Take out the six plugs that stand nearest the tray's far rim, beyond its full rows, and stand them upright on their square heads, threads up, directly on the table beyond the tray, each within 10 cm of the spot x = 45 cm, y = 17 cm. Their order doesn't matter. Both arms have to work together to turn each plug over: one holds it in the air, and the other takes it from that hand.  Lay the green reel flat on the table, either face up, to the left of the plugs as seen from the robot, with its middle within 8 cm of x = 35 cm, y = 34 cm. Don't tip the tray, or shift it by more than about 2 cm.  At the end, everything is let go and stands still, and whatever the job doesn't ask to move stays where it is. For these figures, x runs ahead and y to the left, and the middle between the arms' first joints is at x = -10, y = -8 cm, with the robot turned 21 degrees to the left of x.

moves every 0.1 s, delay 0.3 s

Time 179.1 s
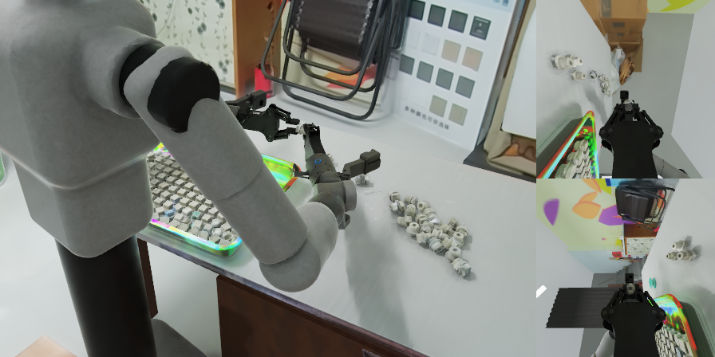C535 R523661533485500599500600500018e511633396 L520662536596500471500400500017e397622520

L500500500501500500514
L499500501501500500512
R502500499 L493500506500500500508
R507502496 L487500511
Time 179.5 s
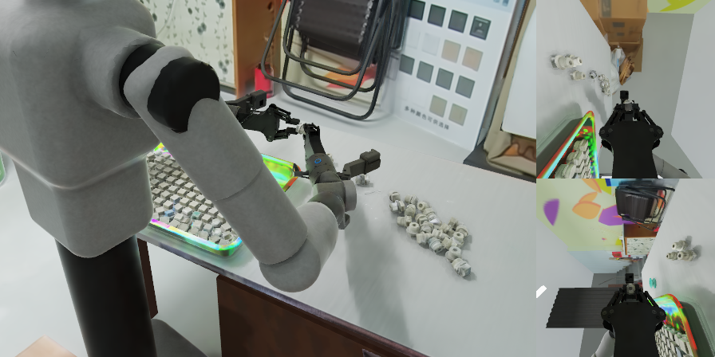C535 R523661533485500599500600500018e511633396 L520662536596500471500400500020e397622521

R509504500497500495490 L482503512503499504500
R509506506494499491490 L480504510507498508500
R507504510493498487490 L479501505509497511500
R505505510491498485490 L478501502510497514500
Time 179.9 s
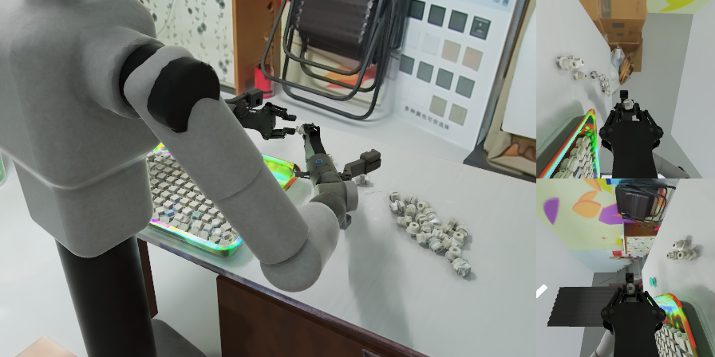C535 R524662532484502599502600498018e512633396 L516662539596503471503400498028e392620522

R503504510490498484490 L478501499511497514500
R502502511491497484490 L479501498511497514500
R503502511491497484490 L479502495511497514500
R503503511491498484490 L479501495511497513500e474491499
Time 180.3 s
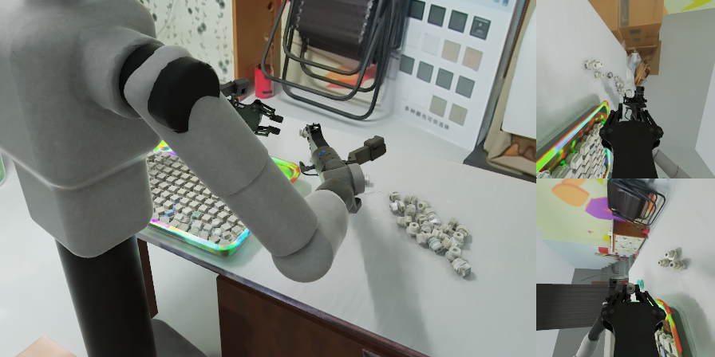C535 R526665536483519597523596486018e516630399 L507664542594527479523404484028e378616525

R502503510491497484490 L479502494510497514500e478492498
R501503511491497484490 L479503495511497514500
R500503511491497484490 L480502494511497514500
R499504511491497484490 L480503493511497514500
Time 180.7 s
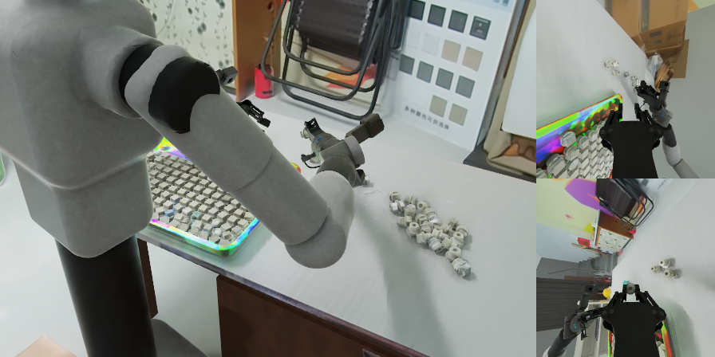C535 R527668540485536592546585474018e519627403 L498667541586550490545416471028e368611526

R500505510491497484490 L481502493511497514500
R499505510491496484490 L481502494511497514500
R500507509491497484490 L482503494511498514500
R501508508491497484490 L482504494511498514500
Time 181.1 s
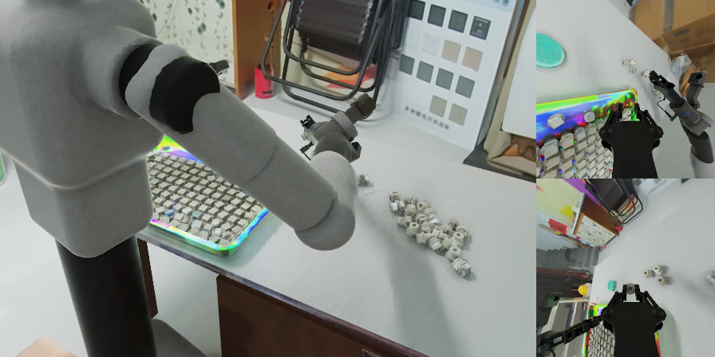C535 R527671544492551585566567466018e521623409 L490669539573569504565434462028e364608526

R500510506490497484490 L483505495511497514500
R501510505490497484490 L484506493511497514500
R500510503492497486490 L488508494510498513500
R502509502493498488490 L492509494508499510500e515512497
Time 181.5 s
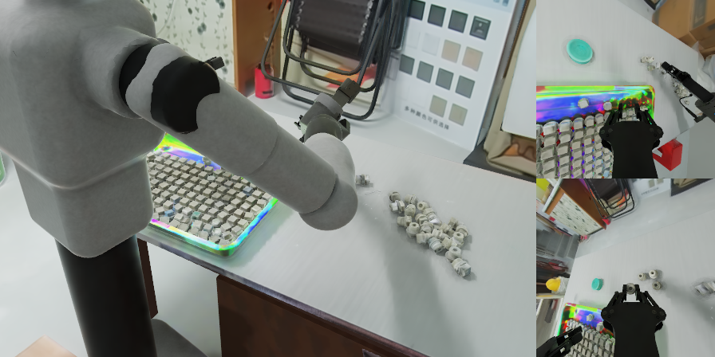C535 R527674547503564577581544461018e522621416 L481671538555581520580457457028e365608527

R501508501494499490490 L494508496507498508500e513510497
R501503502497499495490 L497506495503499504500
R501504500496499495490 L500505497503500505500
R503505500495499492490 L499506501505498507500
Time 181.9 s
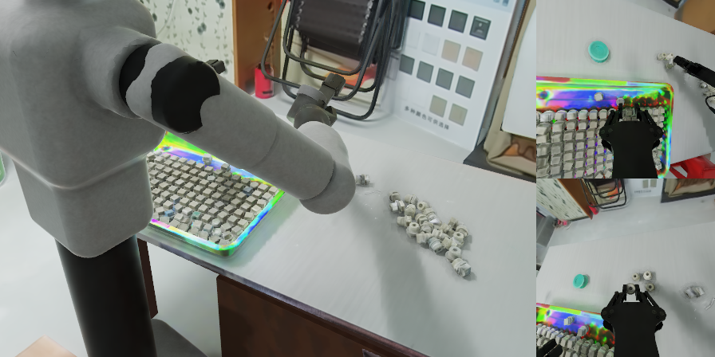C535 R527678548513570570589524460018e521619421 L476675537539586533587477456028e371611527

R499505501496499493490 L501506499505498506500
R500505500496499494490 L501506499504499506500
R501504500497499495490 L501504500503499504500e513496505
R502503501497499494490 L501503501504499504500e515495506
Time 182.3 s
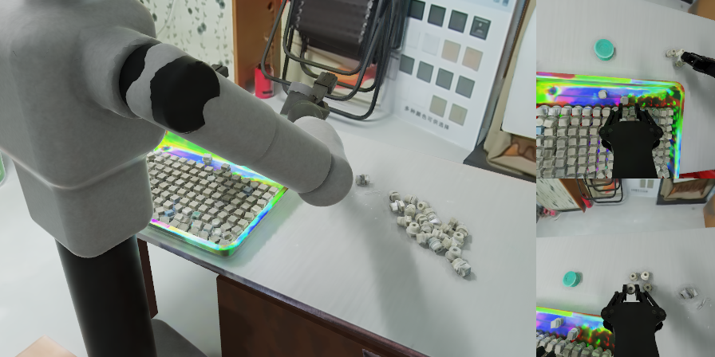C535 R527680548518573566591514461018e520618424 L475677537531587539589488457028e376613527

R502505500496499493490 L499504502506499507500
R501504500496499494490 L501504500504499505500
R501502500498500497490 L502500503503500502500
L501500502e506492505
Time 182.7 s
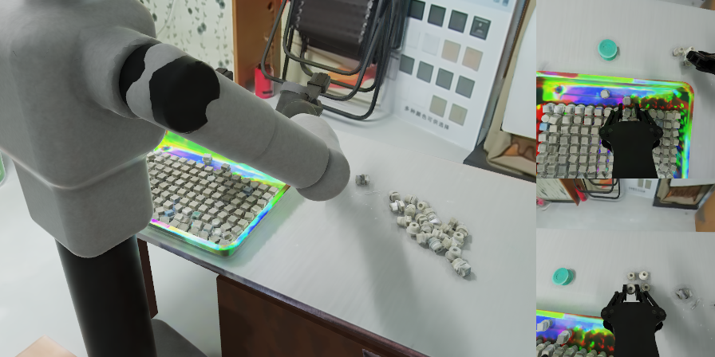C535 R527682548523574563592503462018e519617427 L475680536523587544591497458028e382612529

hold
hold
hold
hold
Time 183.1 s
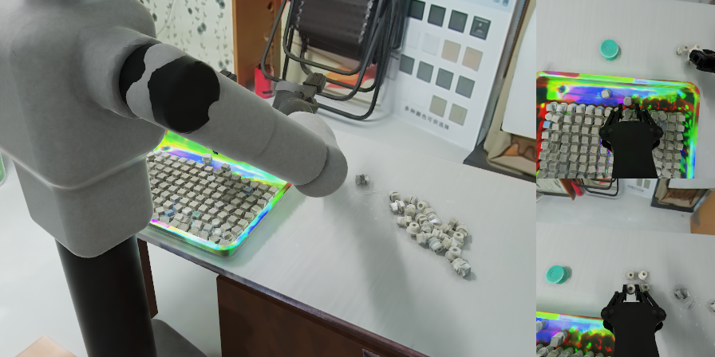C535 R527682548525575562593500462018e519617428 L475680537521586546591500458028e387608532

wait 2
R500506500 L501506502
R500512501 L502511504
R498516499 L501515504
R498516499 L500516502e506497501
R498516499 L499517501e506496502
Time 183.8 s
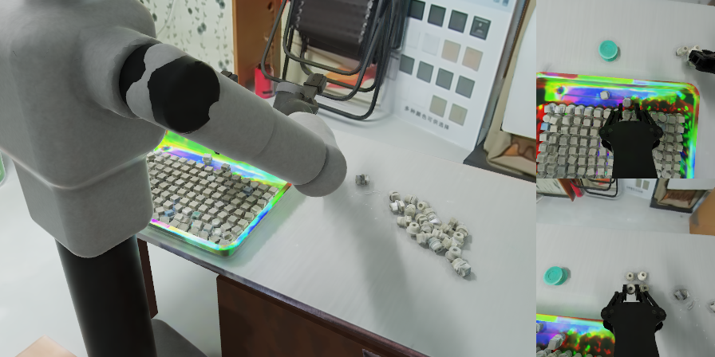C535 R528684548525574562592500462018e518617429 L476682538522586546591499458028e388607532

R499516499 L499514502
R499513498 L499510501
R499509498 L499507500
R499505499500500500514 L499504500500501501481
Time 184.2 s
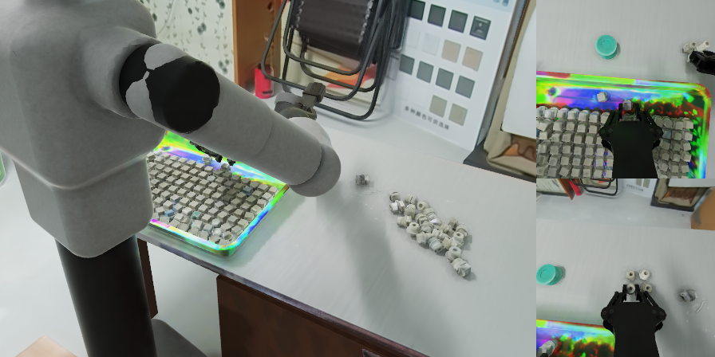C535 R528690548525574562593500462018e516618430 L476688538521586546591500458028e389607532

R499502500500500500512 L499502500500501501481e503496502
R498501500500499500508 L500501499500500500489
R498501500 L500500500500500500494
L500501500500500500494
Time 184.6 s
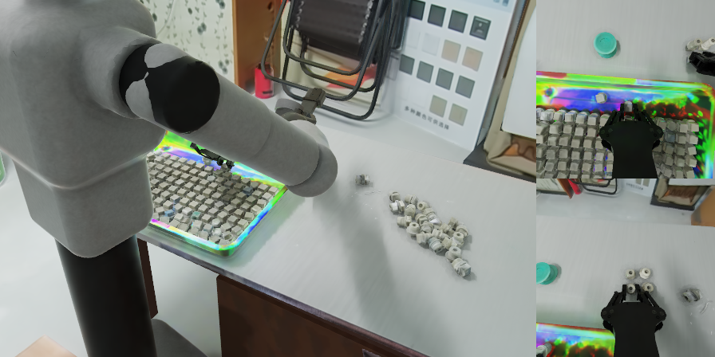C535 R528692548526574562592500462028e515618430 L476690538521586546591500458016e390608532

L500501500500500500494
R500494499 L500492500
R500487499 L499484500
R501476500503501505500 L502474500498501495490
R500468502506502509500 L504469500495502491490
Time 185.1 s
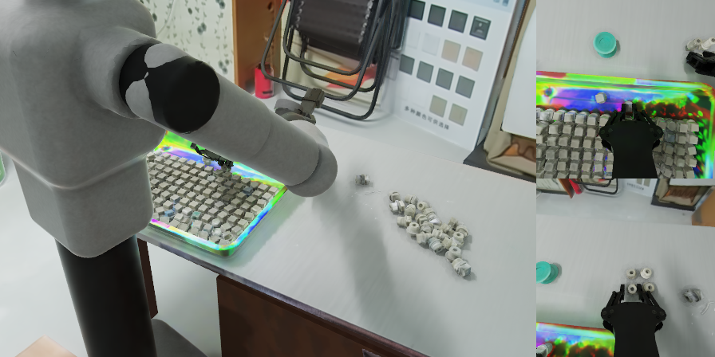C535 R527692548525575562593500463029e516618429 L476689538521587546591500458016e389606532

R502469499508503512506 L506470501492502488504e473480508
R500473498510503515506 L510473502491502485500e471481506
R502480495510503516500 L513476504491501484490
R502484494510503516500 L515480503490502484490
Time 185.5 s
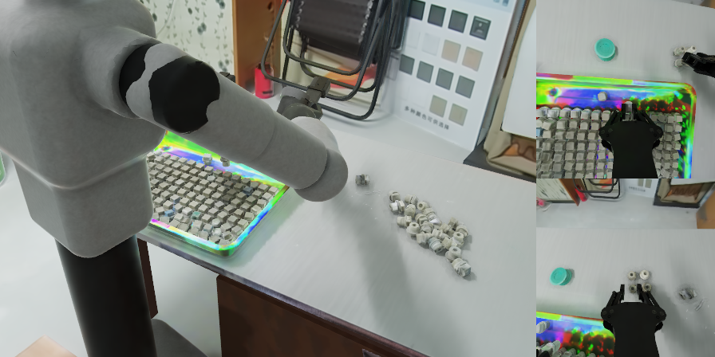C535 R527681548518573566591513461031e520618424 L477679537532587538589487456015e382602534

R503486492510503516500 L517485502490502484504
R503487490510503516500 L518489502490501485500
R504488489510503516500 L519493503490501485490
R504490488509503516500 L520494504491502485490
